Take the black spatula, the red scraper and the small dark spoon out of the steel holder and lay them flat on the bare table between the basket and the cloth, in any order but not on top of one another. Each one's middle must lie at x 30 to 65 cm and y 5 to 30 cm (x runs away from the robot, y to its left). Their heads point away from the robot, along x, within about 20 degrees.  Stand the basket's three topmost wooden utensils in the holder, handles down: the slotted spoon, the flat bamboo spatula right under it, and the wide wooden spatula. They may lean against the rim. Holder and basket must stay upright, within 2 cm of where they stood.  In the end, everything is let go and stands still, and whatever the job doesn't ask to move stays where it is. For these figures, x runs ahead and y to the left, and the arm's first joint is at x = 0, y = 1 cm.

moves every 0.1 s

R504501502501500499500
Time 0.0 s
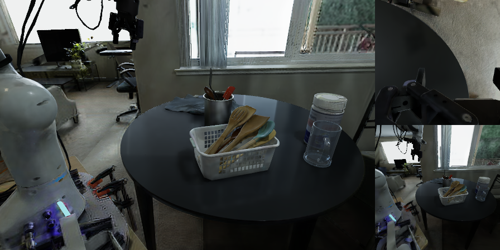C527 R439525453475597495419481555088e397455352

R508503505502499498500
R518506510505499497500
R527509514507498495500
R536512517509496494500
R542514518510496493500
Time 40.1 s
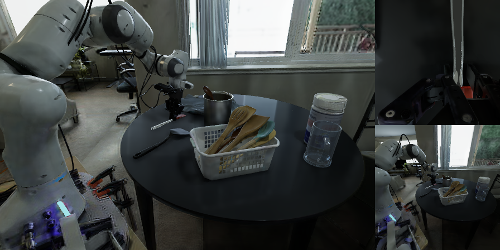C527 R475624507482597484434500575026e434504423

R501488499500499500500
R503477498501496499500
R506468496502494499500
R512458492503488497500
R518452486504483496500
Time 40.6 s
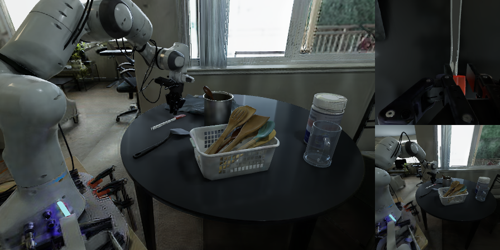C527 R477614508483598487428497569026e433499421

R523451480505479494500
R525452477506476493500
R526456476507474492500
R527461477508474492500
R526466478509473492500
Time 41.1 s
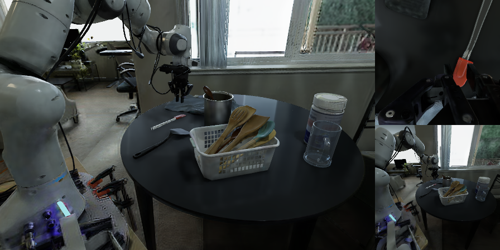C527 R487595503492599492411496545026e433487413

R526470480509473492500
R526473481509473492500
R526475482509473492500
R526477484510473492505
R527478485510473491505
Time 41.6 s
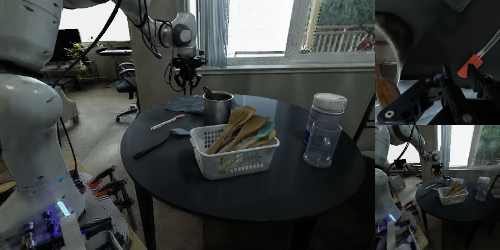C527 R498584498499600503401499513029e433478403

R527481485510473491507
R527482486509473491500
R528486488509473492500
R528488490510473492500
R528491492511473493500
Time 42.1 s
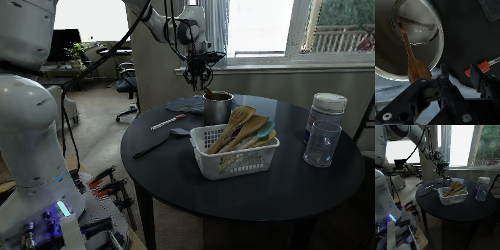C527 R511578493505599514402507480034e436474396

R528493494511473493500
R529494495511473493500
R529496497510474493500
R520498500508481495500
R518500502507483495500
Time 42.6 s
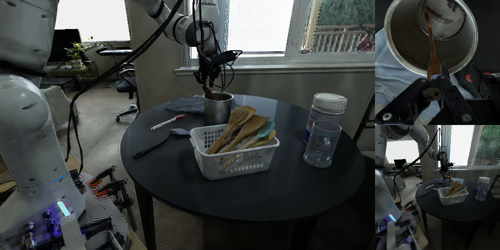C527 R521575489503597526414516452034e440473391

R517501506507484495500
R518502508507485495500
R517504508506489496500
R518505509506491497500
R517505510505492497500
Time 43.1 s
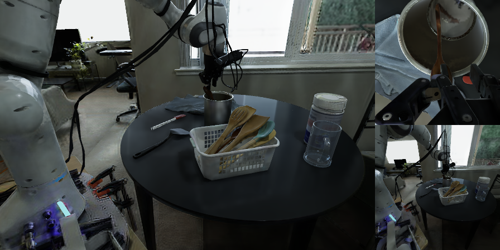C527 R525574488501595532423521440034e443474389

R517505510505492497500
R516505510505492497500
R513505510505494497500
R513505510504495498500
R513505510504495498500
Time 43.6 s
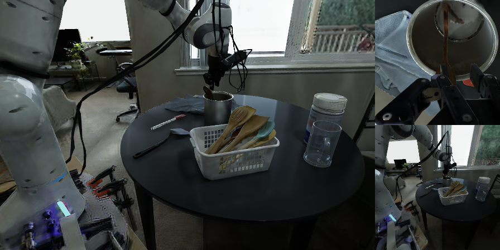C527 R529574488500594535429525434034e445475389

R511505510503496498500
R509505509503498499500
R506505508
R505504508
R505504508
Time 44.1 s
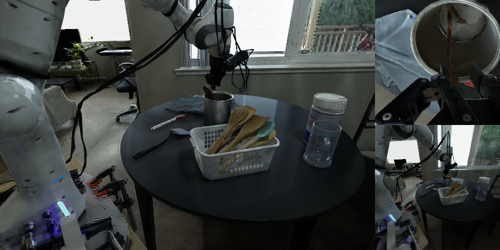C527 R530575489500593536430526433034e447476389

R505504508
R505504507
R504504505
R503502503
R502501502
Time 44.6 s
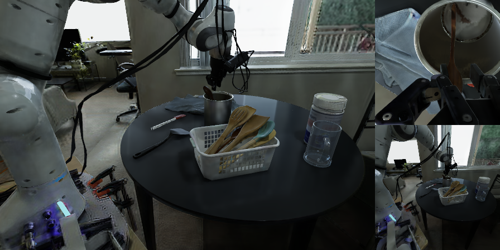C527 R531576490500593537431527433034e448478389

hold
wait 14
R499504500
R499509501500499502500
R500519505500499504500
R500528508500499506500
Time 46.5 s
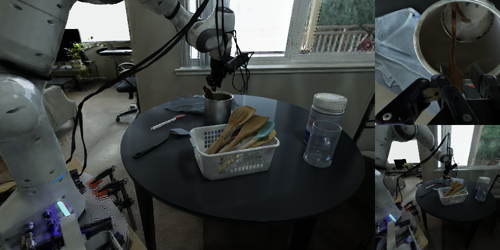C527 R531578491499593538430526433034e449479390

R501535512500499507500
R502537515500499507500
R503528513500499506500
R503524514501499505500
R502520513501499504500
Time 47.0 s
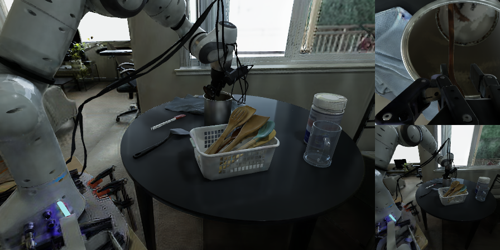C527 R530589494494593537429522433034e454485393

R501516512501499503500
R501515511
R502514510
R502513510
R503511509
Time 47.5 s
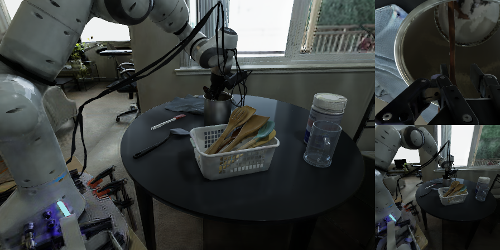C527 R529594496492592537429521433034e456488395

R503510509
R503510509
R503510509
R503510509
R503509509
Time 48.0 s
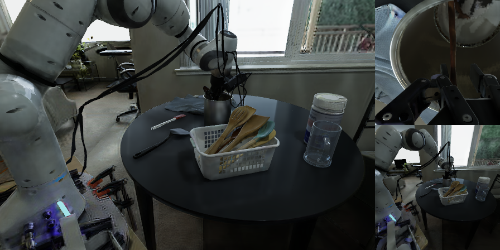C527 R529597497491592538429521433034e456490396

R503507508
R503505507
R504504507
R504503506
R504503506
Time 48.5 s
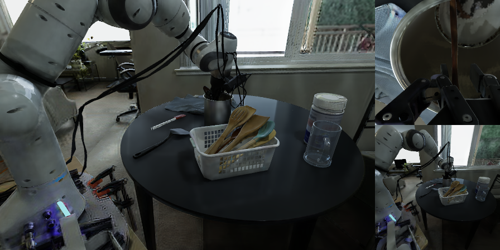C527 R529597498491592538429521433034e457491396

R503503505
R502503503
R501502501
R501501500499500500466
R501499499499500500466
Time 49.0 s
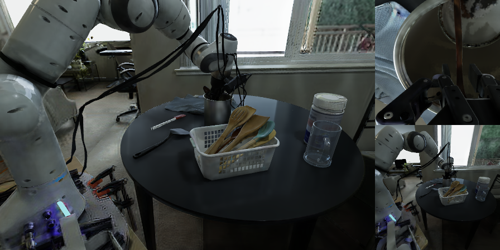C527 R530598499491592538429521433026e457492397

R501499498499500500470
R500499497499500500480
R499500497499500500490
R498500498499500500490
R498500498499500500490
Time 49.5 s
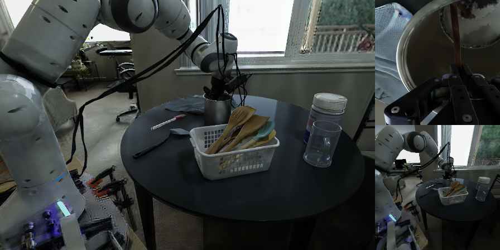C527 R531598499492592538429522433010e457492397

R498500498
R498500498
R498500498
R498500498
R498500498
R498500498
R498500498
R498500498
R498500498
R498500498
R498500498
R498499498
R498499499
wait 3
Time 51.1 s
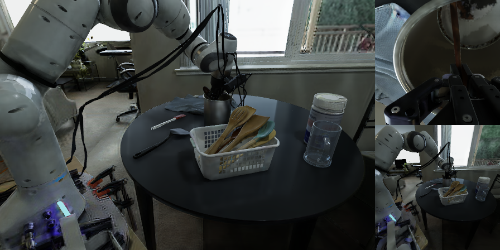C527 R530598499492592538429521433010e457492397

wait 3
R501495499500501501490
R500490497
R500480495499504501490
R500472494498506501490
R499460493496510501491
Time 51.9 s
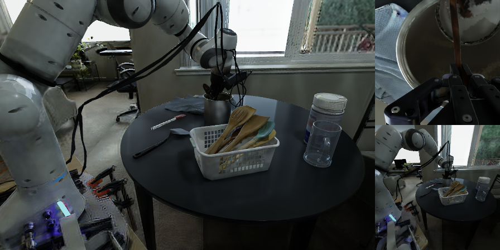C527 R530593498492593536426519436010e455489397

R497452494494512501491
R493444498491516500491
R490438501489518499491
R486440505488519498491
R484443508488519497491
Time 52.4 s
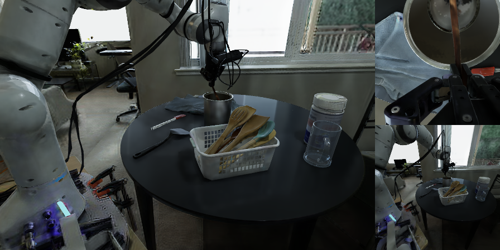C527 R525572497498597525414511450010e446481396

R483454510489518497491
R483465511489516497491
R487479510492513498491
R493490509494509499491
R497496507496507499491
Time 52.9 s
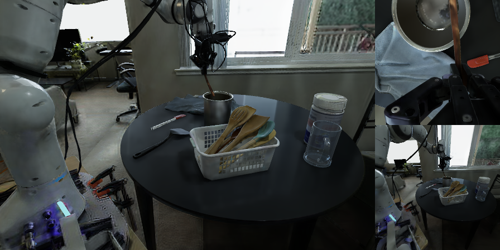C527 R517560499504599512407508465010e439477398

R500498506497505499491
R501499507498504499491
R500499508499503499491
R499499508499503500491
R500499508
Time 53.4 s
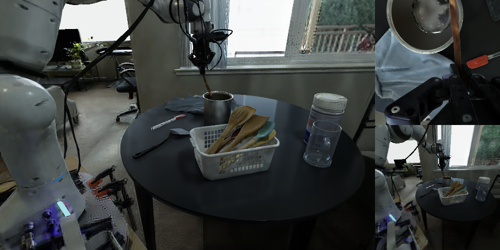C527 R515560499505599509405508470010e438477399

R502499507
R504499507
R505500507
R505500507
R504500507
R504501507
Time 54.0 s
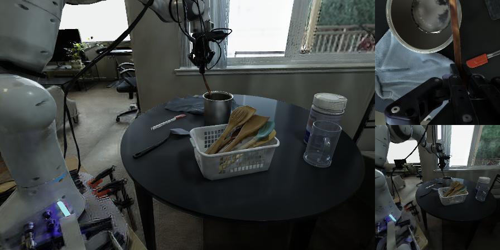C527 R515559499505599509405507471010e438477399

R504502507
R503503505
R503503504
R502502502
hold
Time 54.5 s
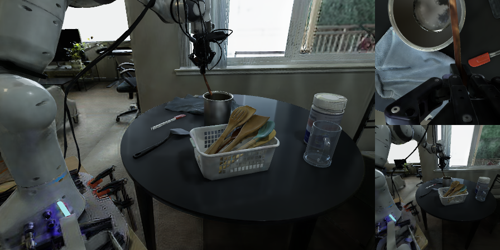C527 R516560501505599509405508471010e438479401

hold
hold
R499499499
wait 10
R495502497499502500491
R492504495498504500491
R484509493496509501491
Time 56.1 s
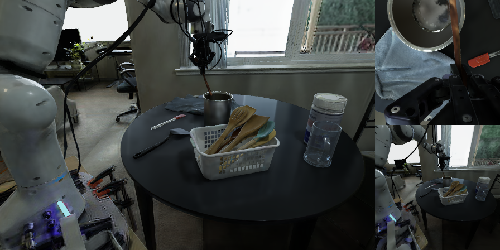C527 R515561501505600508404507472010e438479401

R477512490494515502491
R471517488492520502491
R468521487491524502491
R468525486491527502491
R469527486491528502491
